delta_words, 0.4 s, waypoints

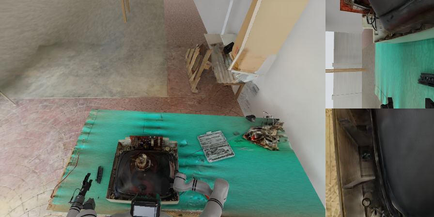R 112 1268 321, 0 100 8, 6 -8 99, 10. L -483 1179 378, 3 33 94, -1 94 -33, 61. Camera 1310, 1 76 65, 100 -2 0

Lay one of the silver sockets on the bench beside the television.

R right 11 up 118 ccw 3 close 10 L right 0 open 1
